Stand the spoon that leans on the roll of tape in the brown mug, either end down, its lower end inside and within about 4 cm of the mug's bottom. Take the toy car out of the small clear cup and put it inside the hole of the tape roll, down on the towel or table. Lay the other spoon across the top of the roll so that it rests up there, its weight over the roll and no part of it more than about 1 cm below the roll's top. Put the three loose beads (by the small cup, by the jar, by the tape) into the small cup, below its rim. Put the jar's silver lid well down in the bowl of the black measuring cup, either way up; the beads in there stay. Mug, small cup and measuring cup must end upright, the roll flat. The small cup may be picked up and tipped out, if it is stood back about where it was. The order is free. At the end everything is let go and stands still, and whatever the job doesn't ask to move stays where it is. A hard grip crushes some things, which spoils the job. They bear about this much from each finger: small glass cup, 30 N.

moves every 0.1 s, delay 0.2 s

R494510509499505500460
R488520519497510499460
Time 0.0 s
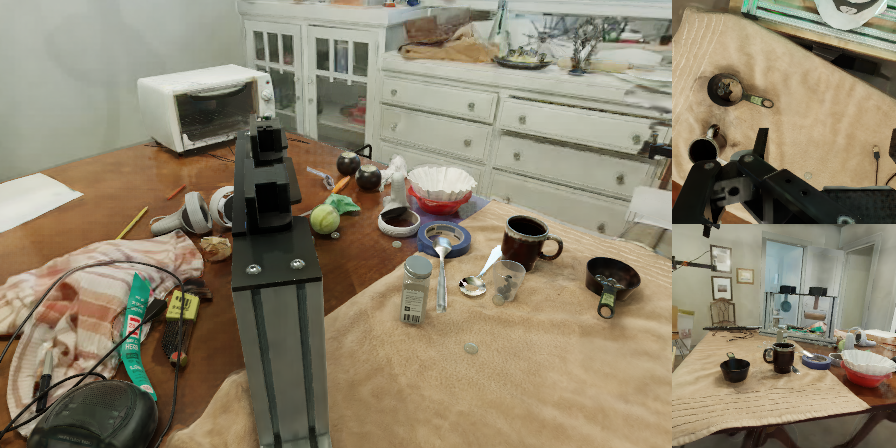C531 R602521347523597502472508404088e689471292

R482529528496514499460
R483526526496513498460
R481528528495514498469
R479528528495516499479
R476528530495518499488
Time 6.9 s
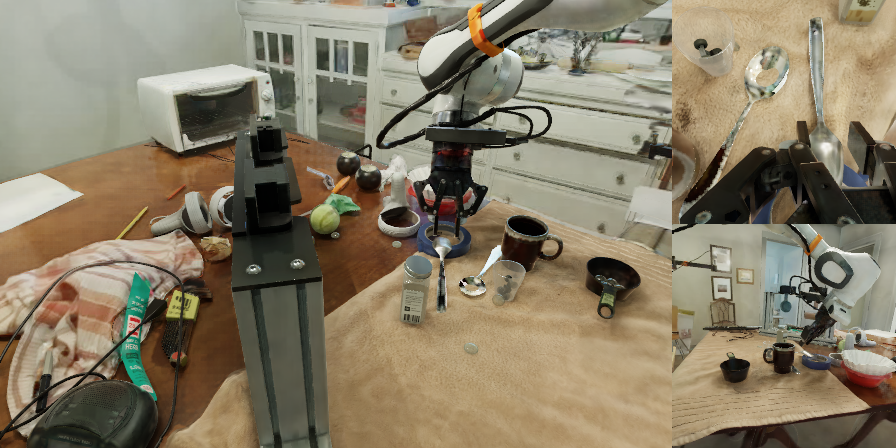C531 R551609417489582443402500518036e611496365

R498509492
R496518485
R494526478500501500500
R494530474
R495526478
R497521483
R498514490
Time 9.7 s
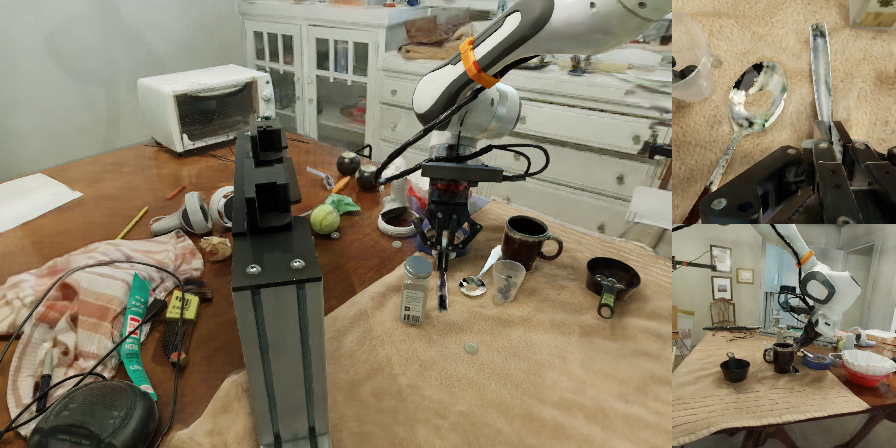C531 R549621408489582444402500519009e609494362

R529437503525501494491
R535442499527502493491
R538447497527502493491
R539450497528502494491
R539452498528502495491
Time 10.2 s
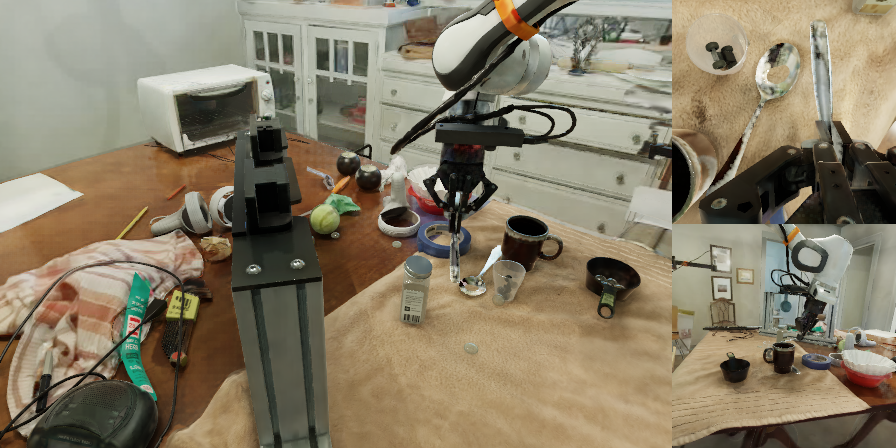C531 R555603414494594468402499517009e616479349

R538452499528502495491
R537451499528502496491
R535451499528502496491
R534451501528501497491
R534452502529501498491
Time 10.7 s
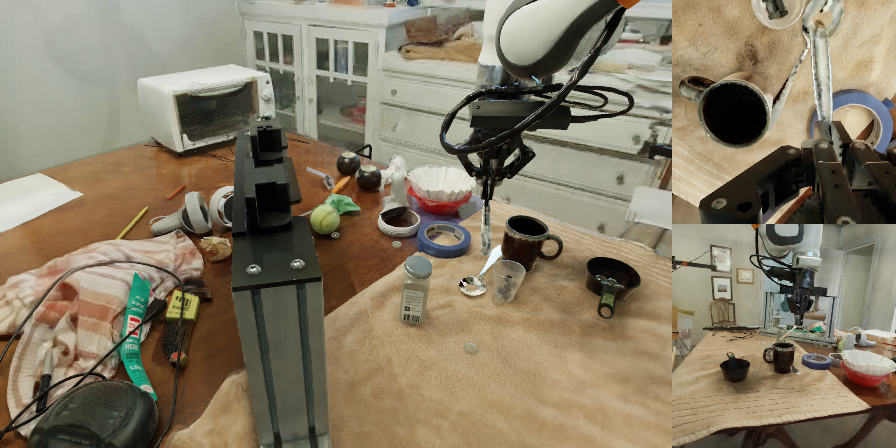C531 R568587418503600503402502518009e632466334

R536459506527501498491
R539466510526501499491
R534474510521501500491
R531487511518501500491
R528497512516501500491
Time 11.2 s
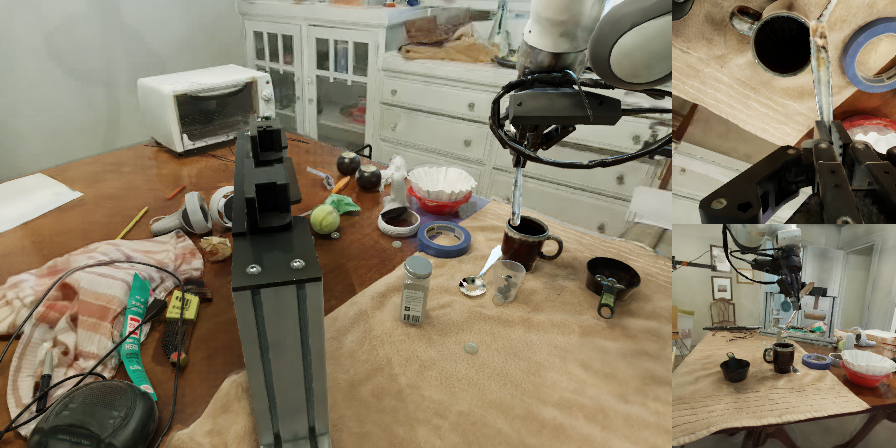C531 R581574423509593535402502518009e648461324

R518511509512500500491
R509521505508500501491
R501530500505500501491
R496533500503501501491
R494529501
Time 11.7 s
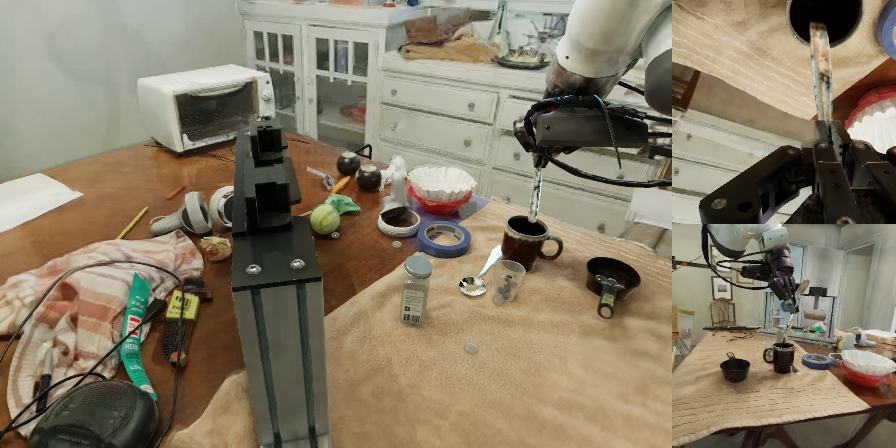C531 R591577426510587548402501518009e653460321

R494526503
R494521504503500501491
R494518504503500501491
R495515504503500501491
R495512504
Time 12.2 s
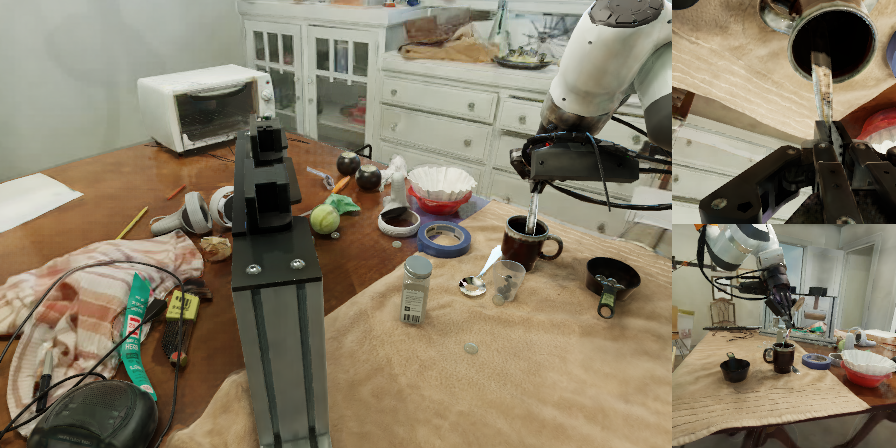C531 R591588424510587548402501519009e647461326

R495509504
R495507504
R495506503502500502491
R495506502
R496505502
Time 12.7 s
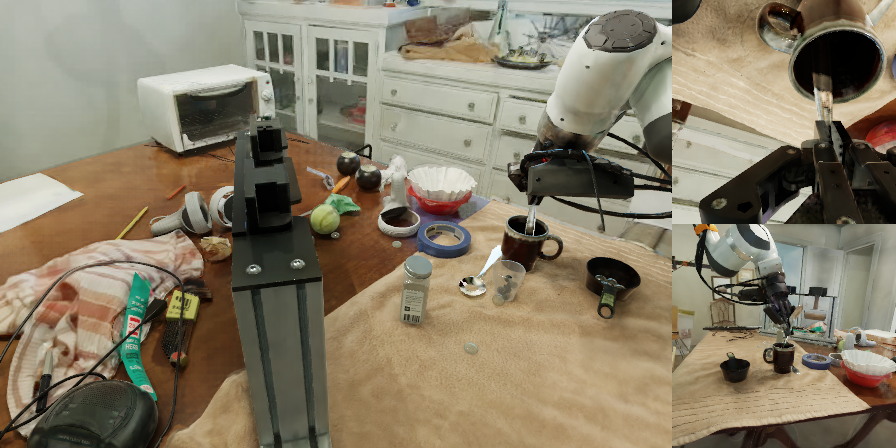C531 R591593423511587548402502519009e644462329

R496503502
R496500503
R496499503
R496498504
R496498504
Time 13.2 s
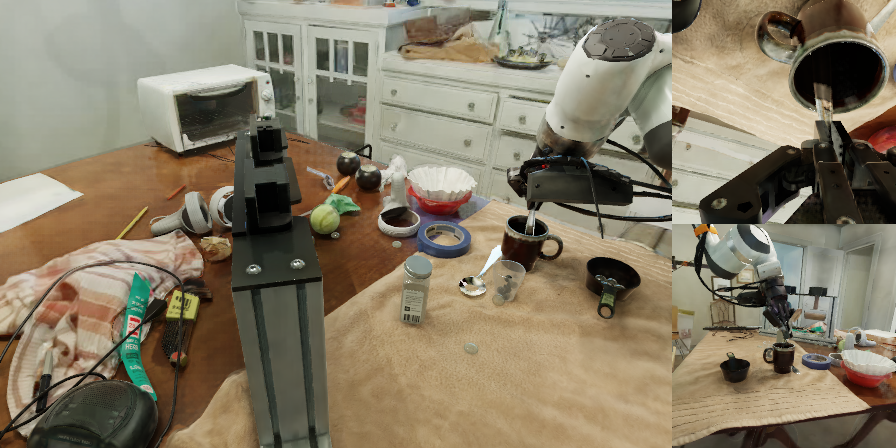C531 R591595423510587548402501519009e643462330

R496498504
R497498503
R498499503
R498499503
R498499503
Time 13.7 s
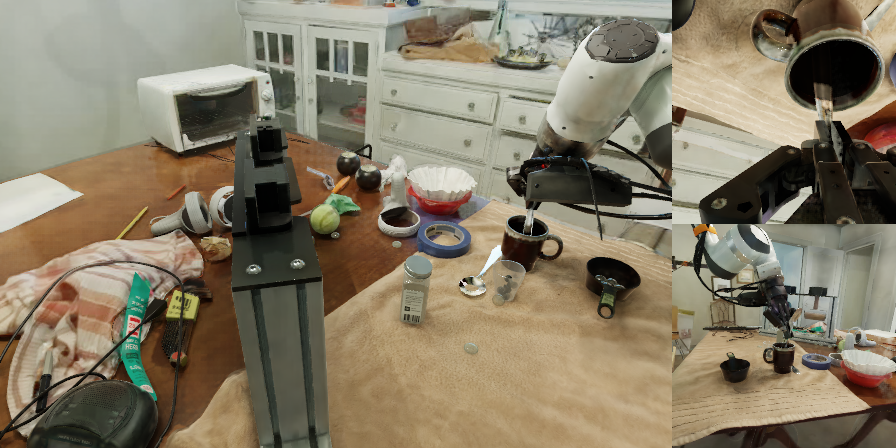C531 R590595423509586550402500519009e643462330

R499499502
hold
hold
hold
hold
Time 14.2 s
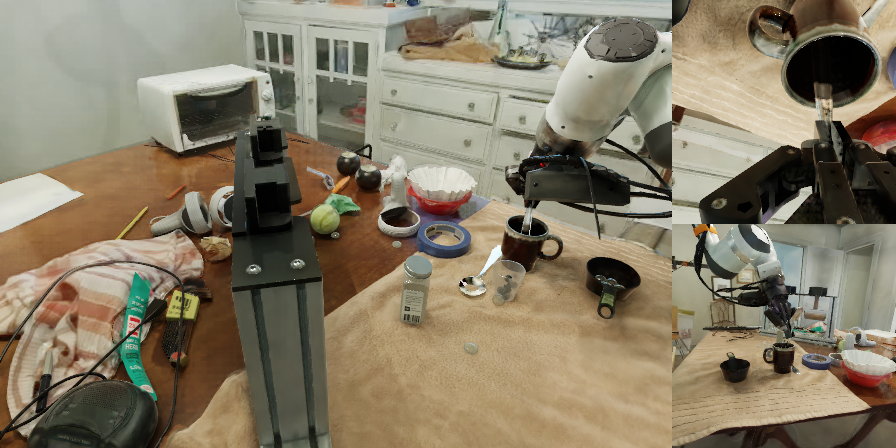C531 R590595423509586550402499519009e642462330

R500500500500500500521
R500500500500500500521
R500500500500500500521
R500500500500500500512
hold
hold
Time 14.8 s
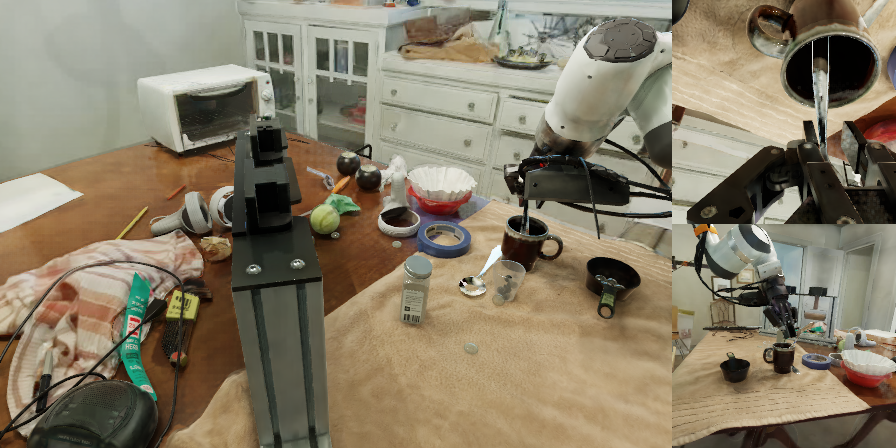C531 R589595424509586550402499519028e642462330

hold
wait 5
R497486487503499499500
R494472475507497499500
R489477463510496499500
R489486453513496498500
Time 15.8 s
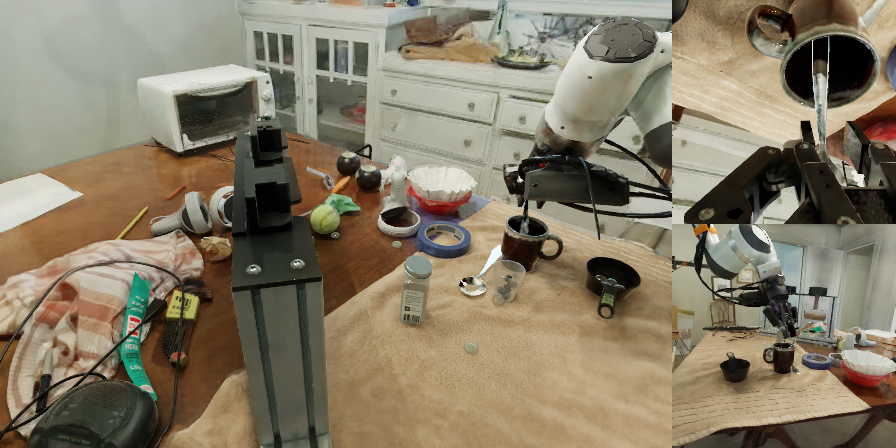C531 R588594423508586551402499518030e643462329

R492496452513497498500
R493506453513497498537
R493510456513497498537
R492511458513497498534
R490512458514497498525
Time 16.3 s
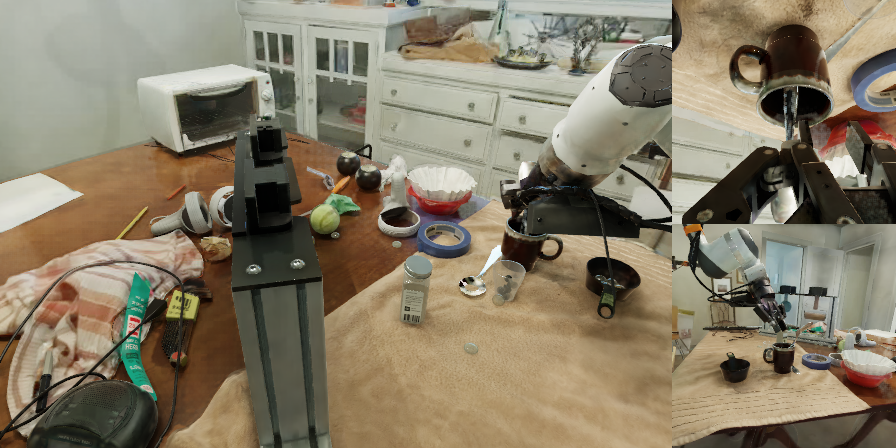C531 R581593409505578563401498510037e644461323

R490513462514497498516
R491513466513497498508
R493512473511498498500
R495511481509498498500
R497510487508499498500
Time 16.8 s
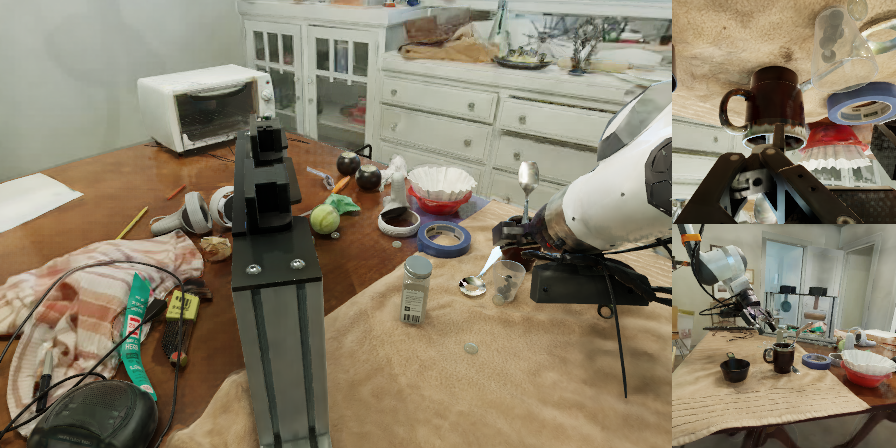C531 R575599394502568574400498504067e640461321

R499508491507499498500
R499507493507499498500
R499505495506499498500
R498504496506499499500
R498504496506500499500
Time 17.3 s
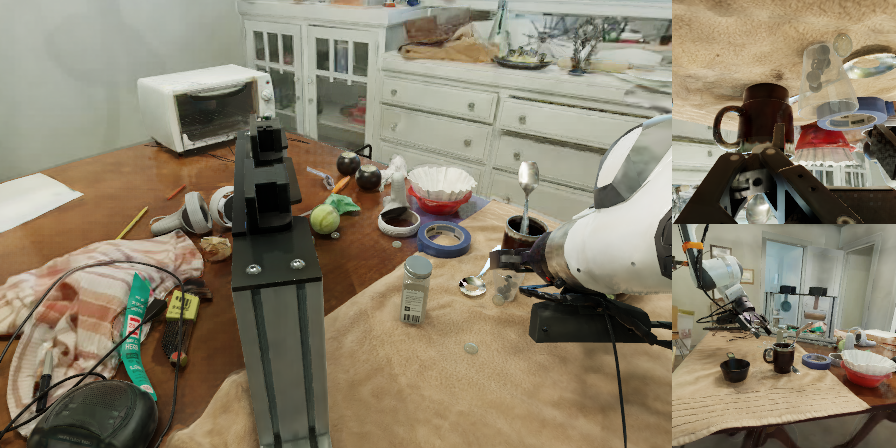C531 R573603388501563578400499502067e634463322

R497503496506500499500
R498502498505500499500
R499501500504500499500
R500499502503500499500
R501497503503500499500
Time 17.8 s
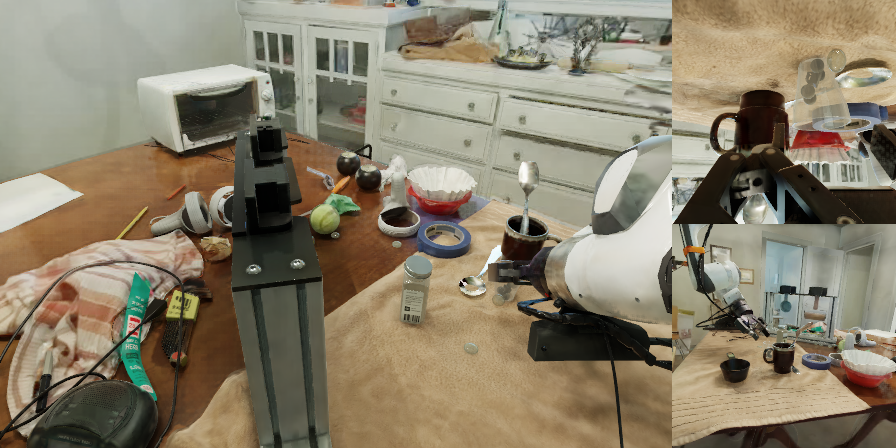C531 R572606385500560580400499501067e630464322

R501496503503500499500
R502496503503500499500
R501497501
R501498500
hold
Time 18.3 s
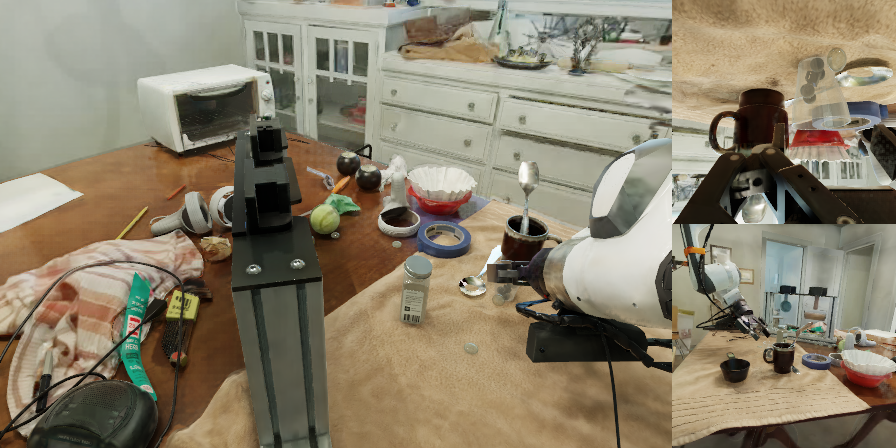C531 R572605386500559581400499501067e629464323

hold
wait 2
R501505506
R501509512
R501512516
R501513518
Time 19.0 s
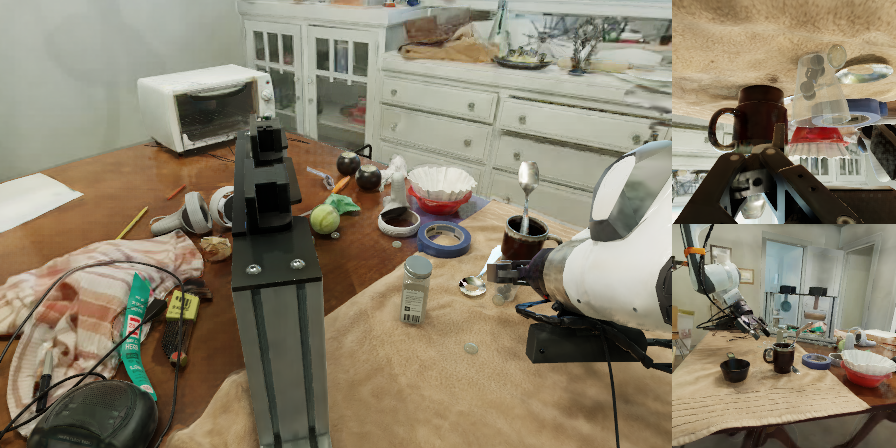C531 R572605386500558582400500500067e628464322

R500512518
R499510515
R498509513
R499508512
R499508512
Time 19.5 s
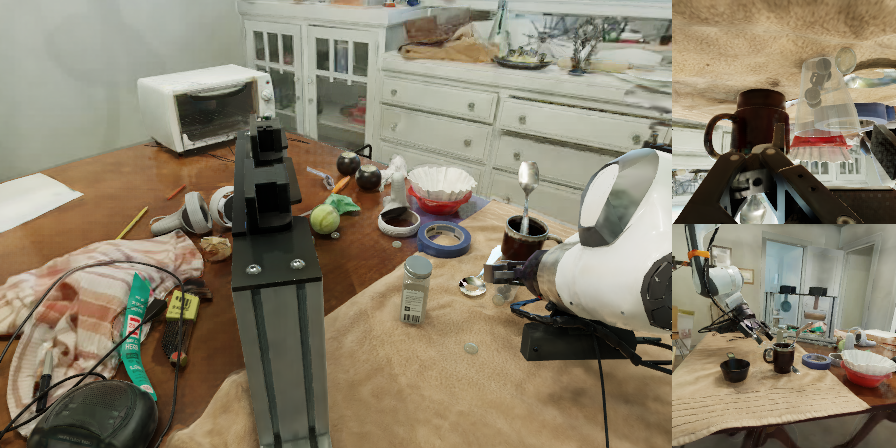C531 R572608391500557582400500500067e625466325

R500507510
R500506509
R500506508
R499505507
R500504506
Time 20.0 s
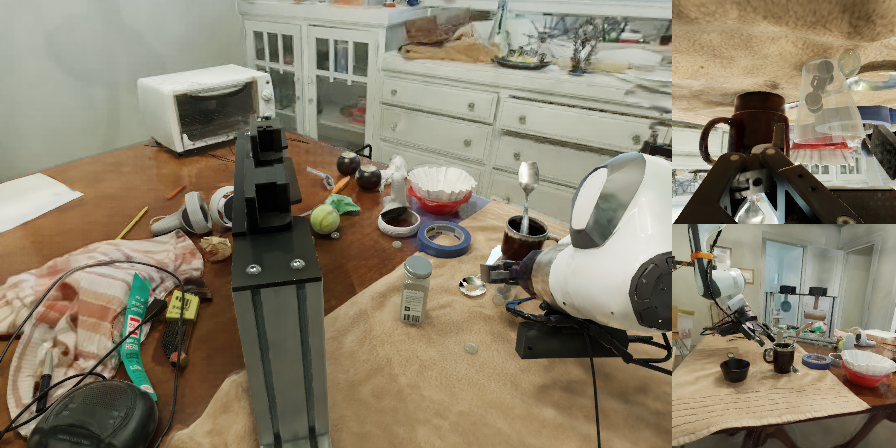C531 R572610393500556583400500500067e622467327

R500503505
R500503504
R500502504
R500502504
R500502503
R499503501
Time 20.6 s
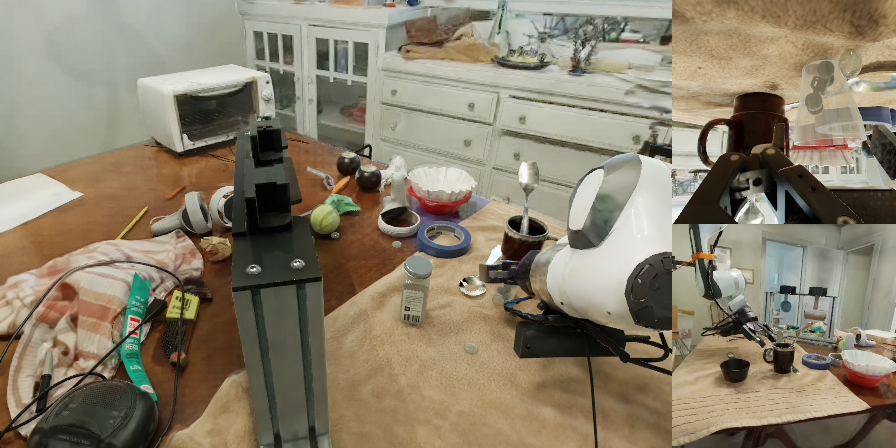C531 R572610394500556583400500500067e622467328

R499503500
R499502499
hold
hold
hold
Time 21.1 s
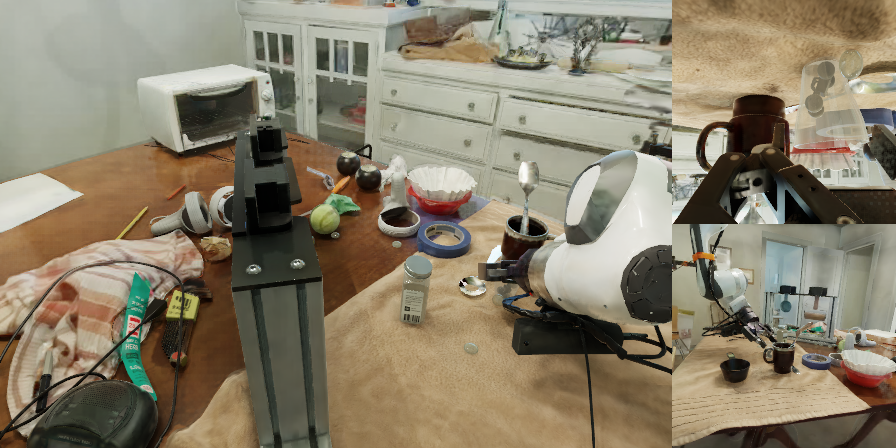C531 R572611395500558582400499501067e622468328

hold
R500499500500500499484
R500499500500500499484
R500499500500500499487
hold
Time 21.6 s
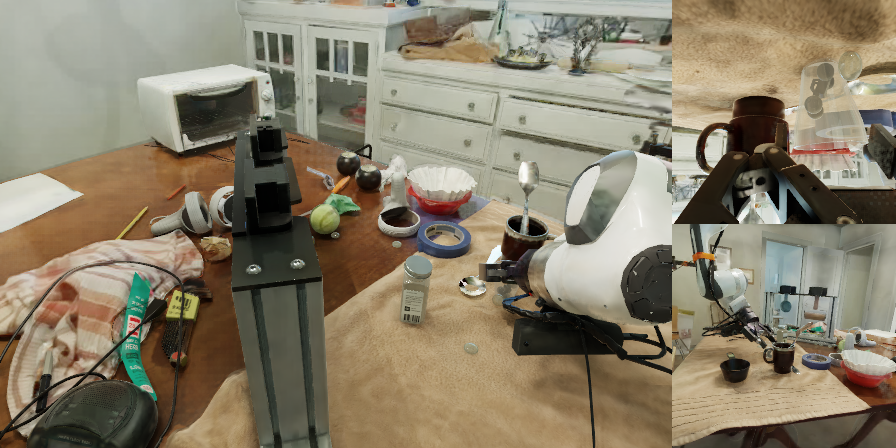C531 R572611395500558582400499501059e622468328

hold
hold
hold
hold
hold
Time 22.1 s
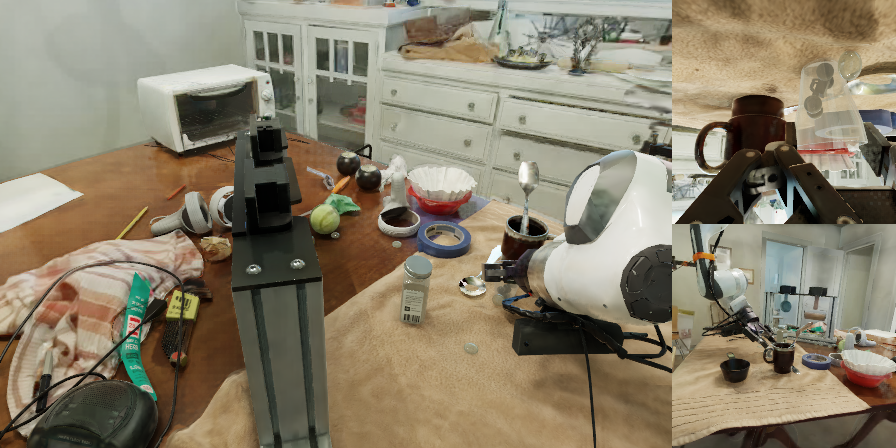C531 R572611395500558582400500500052e622468328

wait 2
R498499496
R496499492
R494499490
R494499490
R494499490
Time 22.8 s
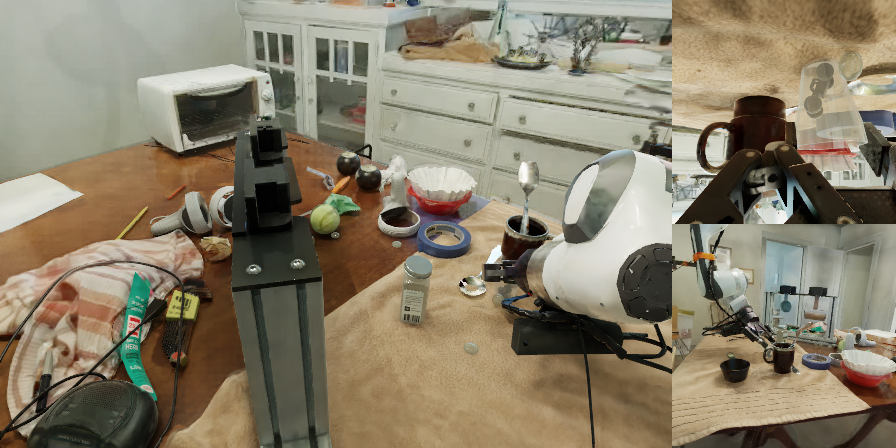C531 R572611394501558581400500501052e622468328

R494499490
R494499489
R494499489
R495499491
R497499494
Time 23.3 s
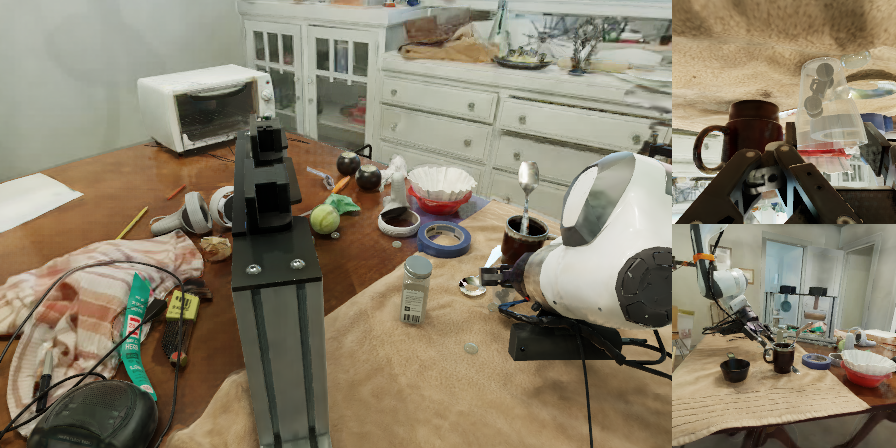C531 R570611391501559581400500501052e621468327

R499499496
R500499497
R500499497
R500499498
hold
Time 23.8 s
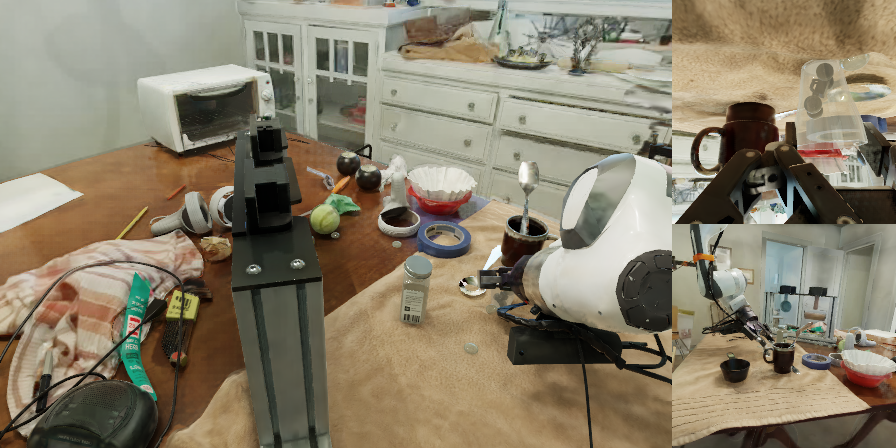C531 R569611390501559581400500501052e621468327

hold
R502499501
R501499501
hold
hold
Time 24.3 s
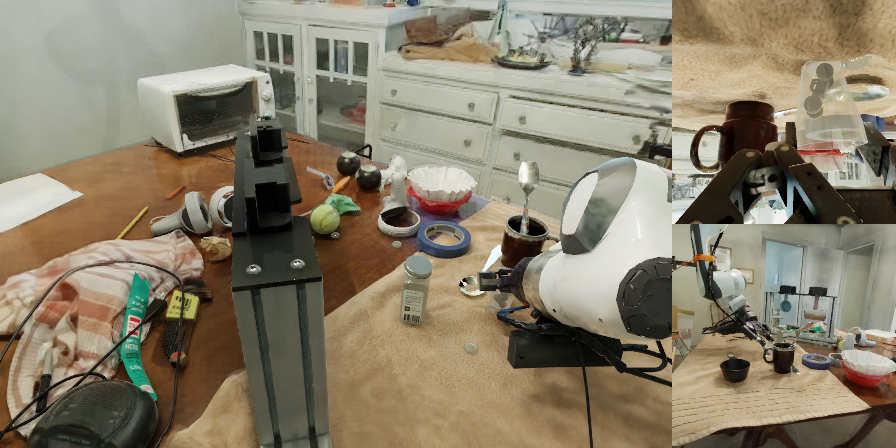C531 R569611389501558581400501500052e621468327

hold
R501481504500499500500
R502463509501499499500
R499460521502495494500
R497463532503491489500
R496474541503488485500
R493486547504485482500
R488494550504483480500
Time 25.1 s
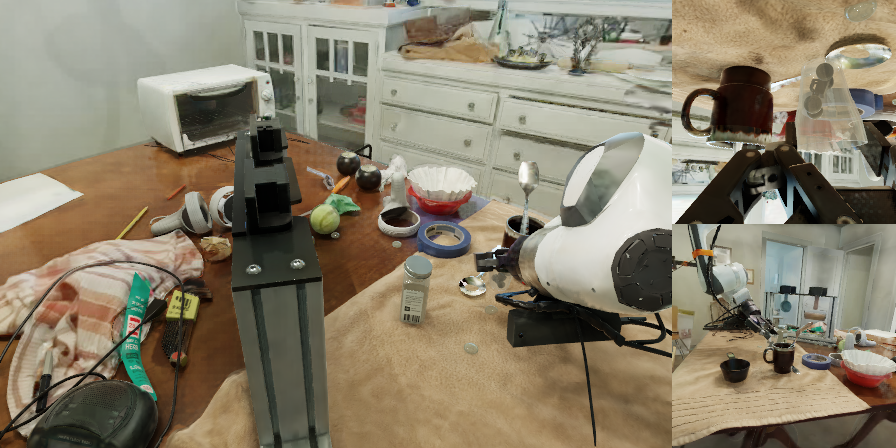C531 R568603395501555583400507497051e625466325

R485499552503483479500
R483504552503483479500
R481506552502483479500
R480508552502482479500
R480508552502482479500
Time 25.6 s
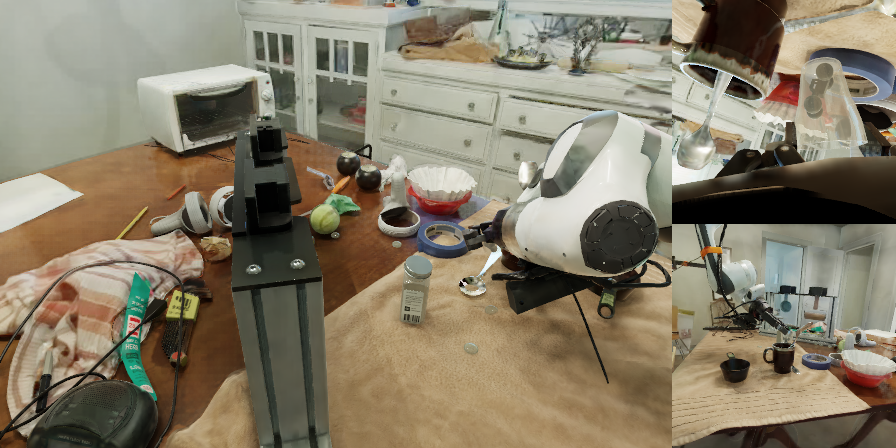C531 R565598411499549587407531482051e624467330

R480508553502482479500
R481508553502482478500
R481508553502482478500
R481508551501483479500
R485508539500487484500
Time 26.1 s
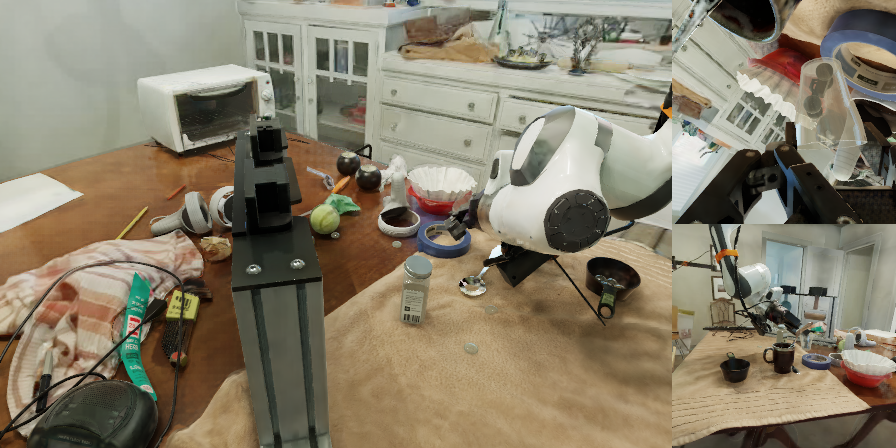C531 R560598428494544590423555468051e619471337

R489507525501480468500
R492507514502473451500
R494505507503468440500
R495503505502474452500
R495502504503472448500
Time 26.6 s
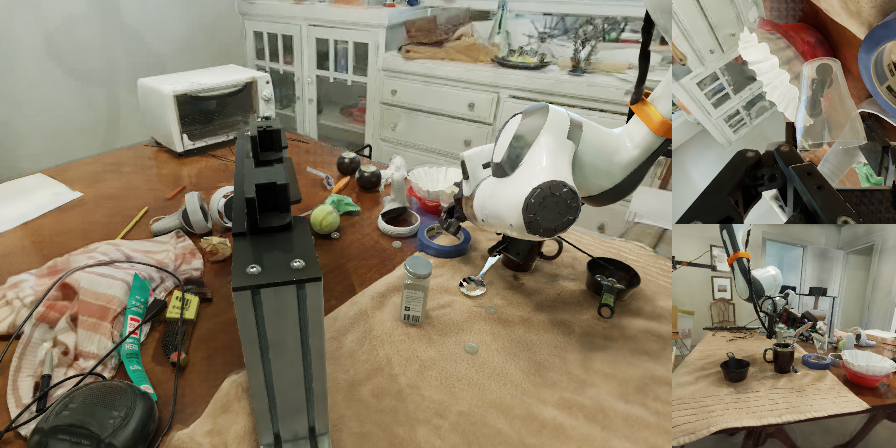C531 R557600439492543590457580458051e615475341

R496505504502476457500
R497508504502479462500
R497511505501482469500
R496513505501484473500
R496513505500485475500
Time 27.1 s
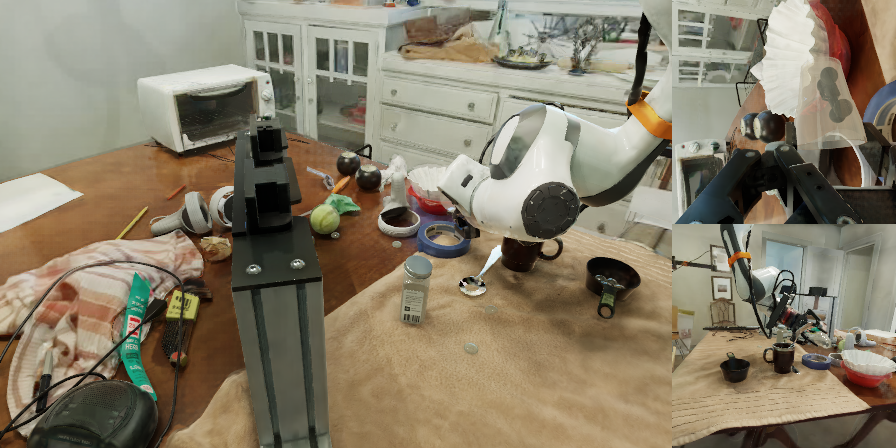C531 R556600439492543590518589459051e613476340

R495513505500485475500
R495512506500485475500
R495512506501485476500
R496512506501486476500
R496513506500486476500
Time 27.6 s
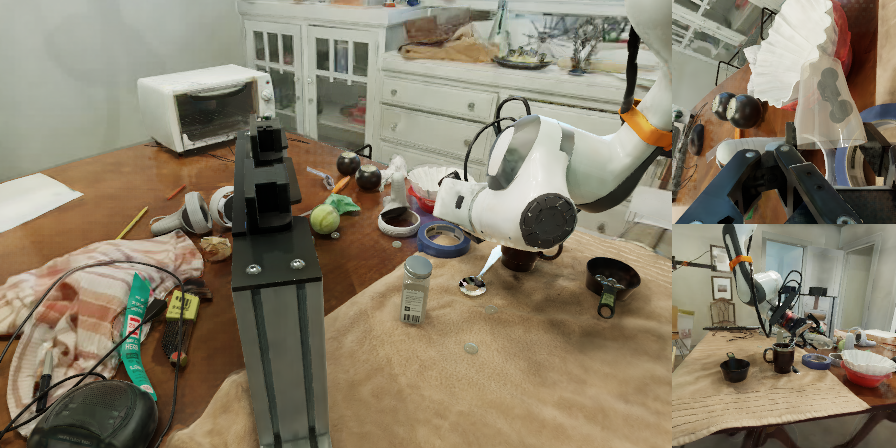C531 R557604439492543590548581466051e611477341

R496512505500486476500
R496512505501486476500
R496512505500485476500
R496512505500485476500
R496512506500486476500
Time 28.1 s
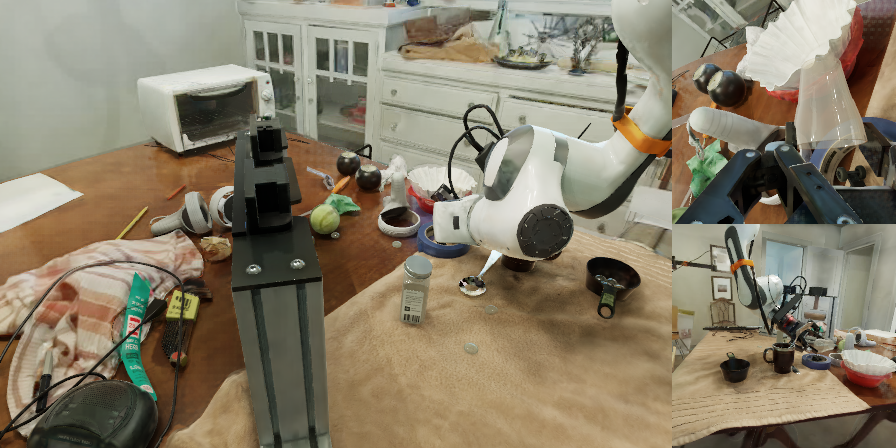C531 R556607439492543590576561478051e608480341

R496512506500486476500
R496510505500489482500
R496508505499492489500
R496505505498495495500
R496503505498496497500
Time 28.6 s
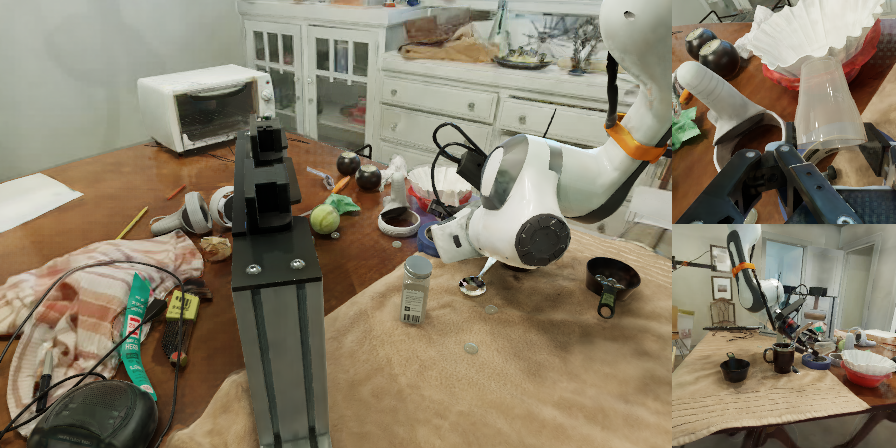C531 R556611439492542590591539490051e605482341

R497502505498496498500
R497502505498497498500
R498502504498497499500
R498502503
R499502501
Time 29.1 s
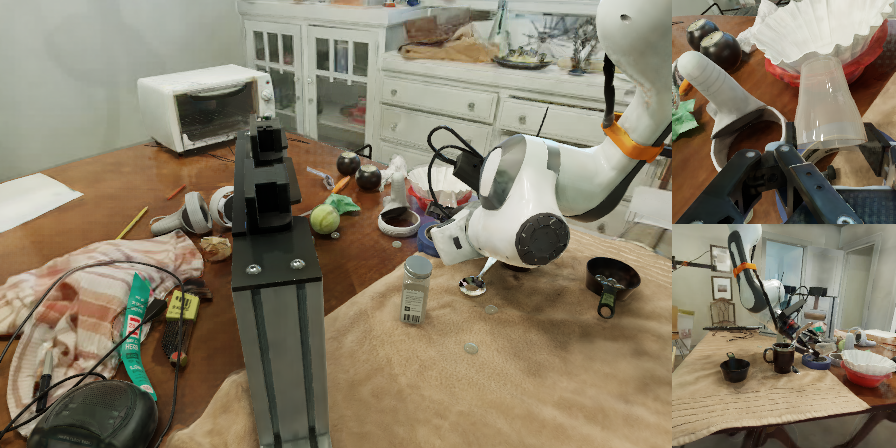C531 R556611440491543590593536492051e604482341

hold
hold
hold
hold
hold
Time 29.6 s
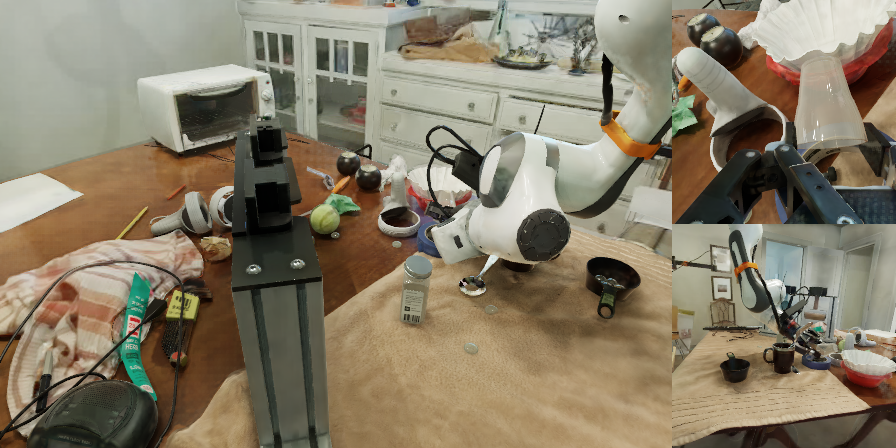C531 R556612440490544589593535493051e604483342

hold
R500490499499504508500
R500481499499508515500
R500472499498511521500
R502464498497512524500
R504470496495520539500
R508478495492528554500
R510488493491534565500
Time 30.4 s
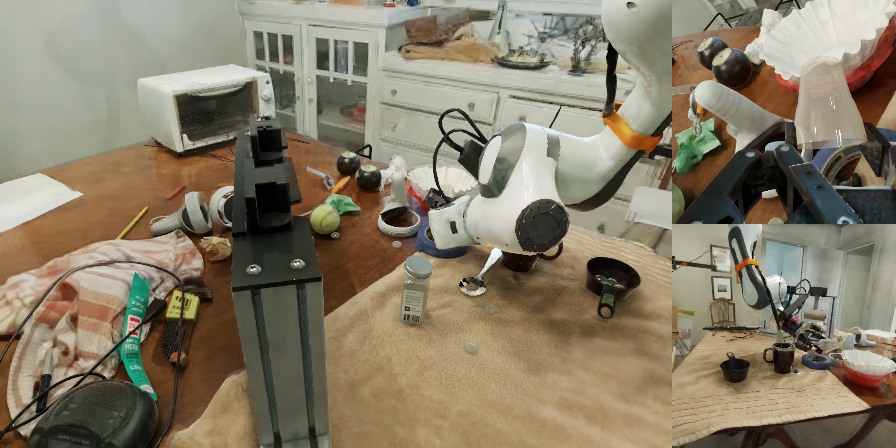C531 R553606442488543590583553485051e606481341

R511494492490535567500
R511495493493527550500
R511494494494528552500
R510492495494531557500
R510491495493535564500
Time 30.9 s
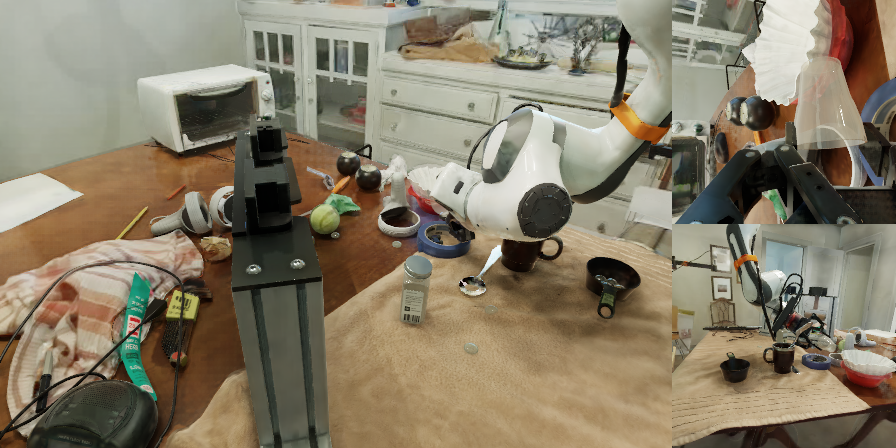C531 R553604441488545588519588458051e611479343

R510490496495527549500
R511490496496529551500
R516489482497525541500
R521488467497523533500
R521488469498516520500
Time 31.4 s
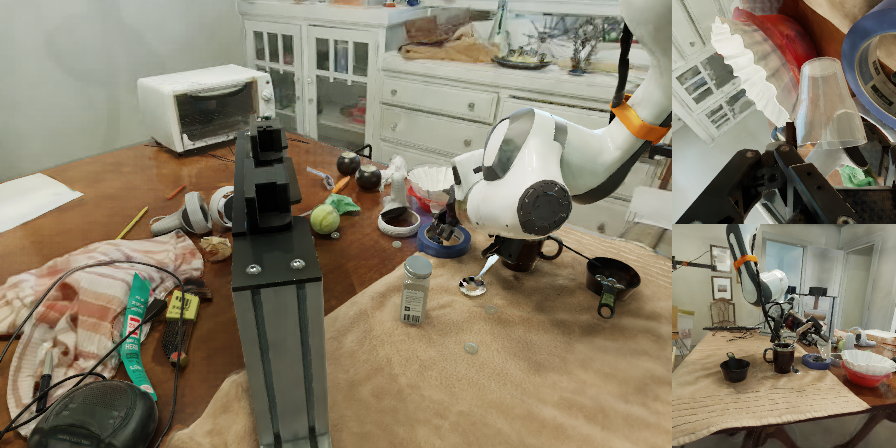C531 R553605441487546588452574454051e612478345

R525486462498515516500
R528484459498515515500
R526485467500513511500
R527485463500513512500
R529485459499515513500
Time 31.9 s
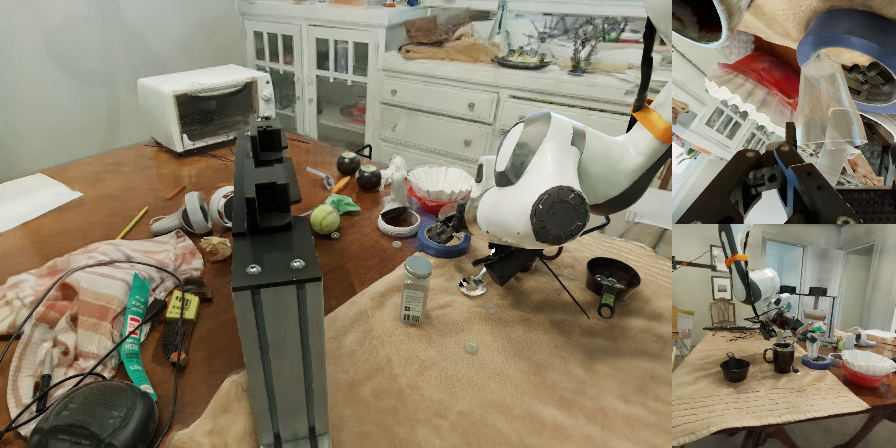C531 R556605431490549586421549463051e616475342

R526486467500512510500
R527485463500513511500
R529485459499514513500
R526486467500512510500
R527485463500513511500
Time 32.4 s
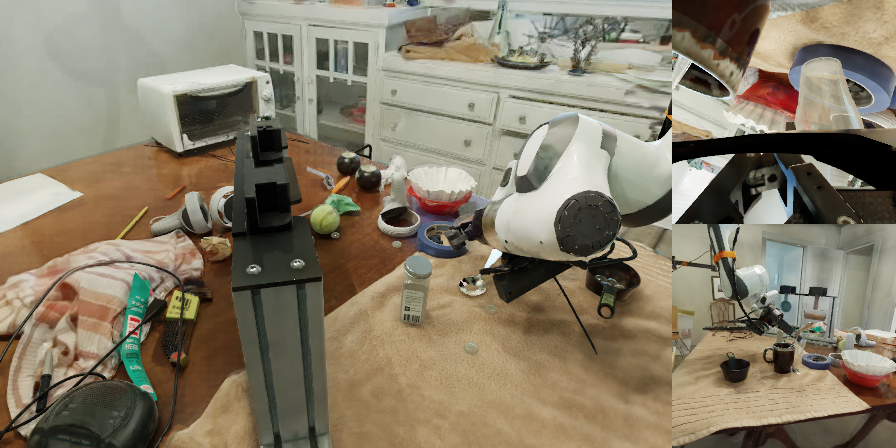C531 R561604419494553585410534472051e620471336

R529485460500514513500
R526486468501512510500
R528487465500512511500
R529488465500513512500
R526489470500512509500
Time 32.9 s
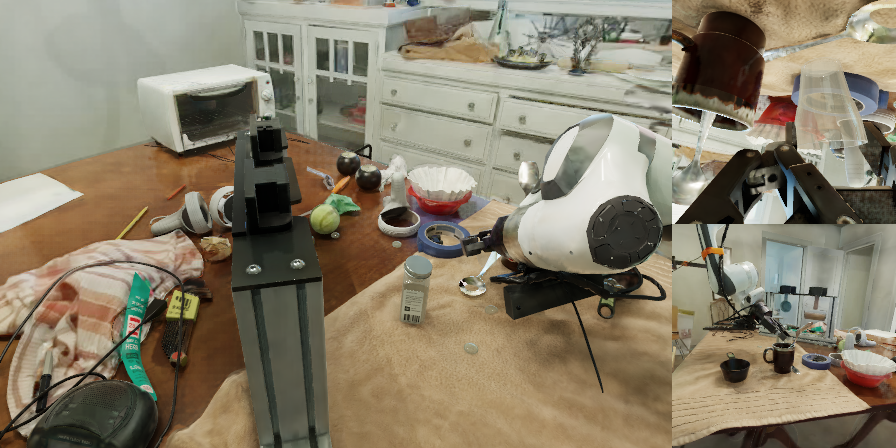C531 R565603407496556583403517483051e625467331

R523497476501510508500
R520503484501509507500
R519509489501509506500
R517510492501508504500
R514511493501507503500
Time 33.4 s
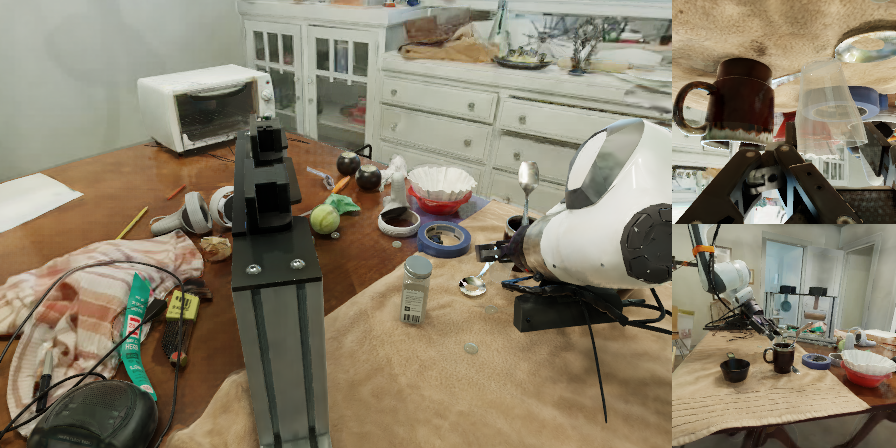C531 R569604398497559581400504494051e628465327

R511509495502505501500
R510509496502504500500
R509508498503503499500
R508508499503502499500
R507507500503501498500
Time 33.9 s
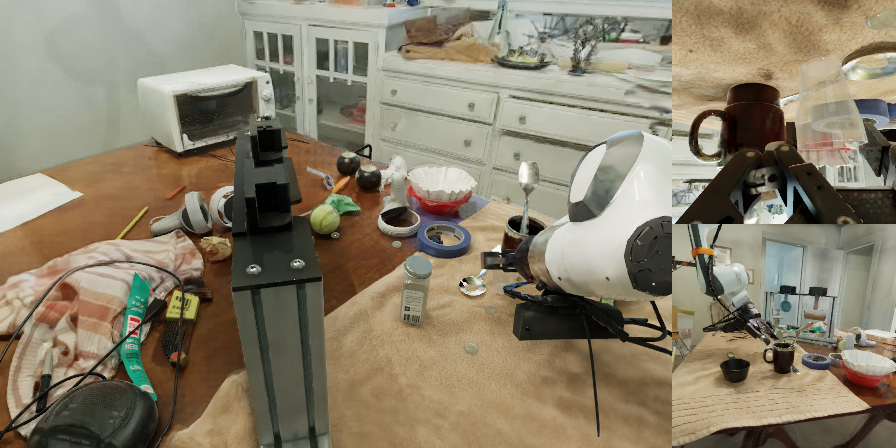C531 R571608396499560580400498499051e626466328

R505507501504501498500
R504504502504501498500
R503502502504501499500
R503500502503500499500
R503499502503500499500
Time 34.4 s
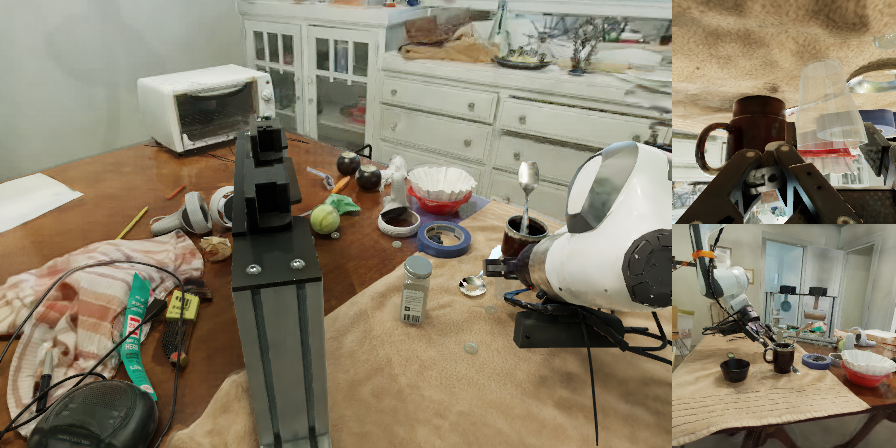C531 R572611396500560580400499500051e624467329

R504499502503500498500
R505499502503500498500
R504499501503500498500
R503499500
R503499500
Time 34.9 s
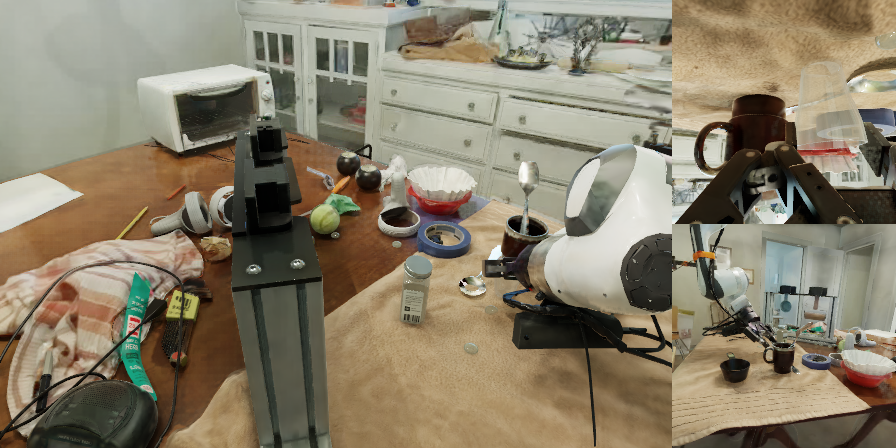C531 R572611396500559581400499500051e623467330

R502499500
R502499500
R502499499
R502499499
R502499499
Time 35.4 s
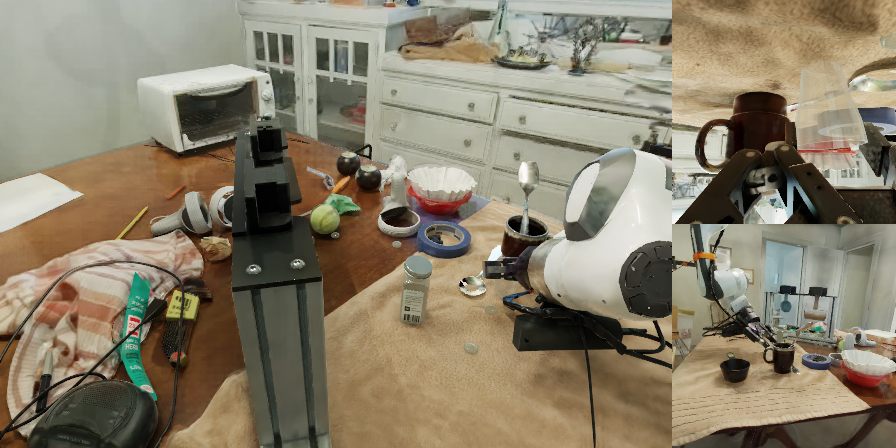C531 R573611396500558582400500500051e623468330

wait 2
R501499499500501501514
R501499499500500501514
R501499500500500500512
hold
R499498501
R499498501
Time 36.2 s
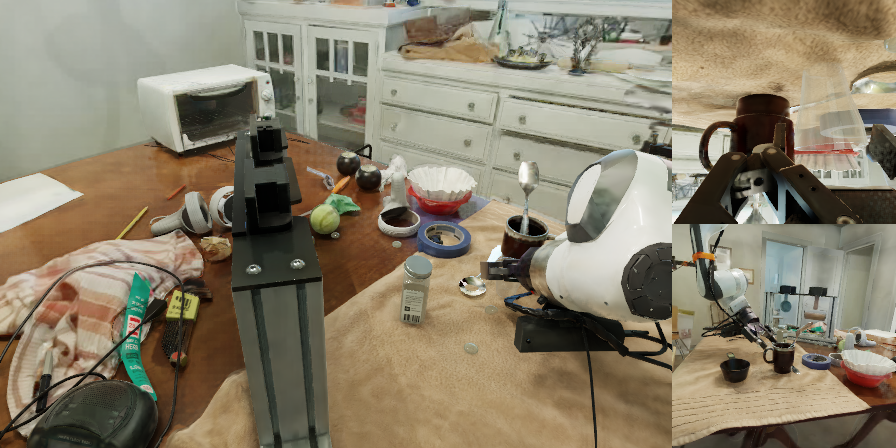C531 R573611396501558582400500501066e623468330

R499498501
R499498501
R499498501
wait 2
R499486486493501500500
R498473472486502501500
R492474463479502501500
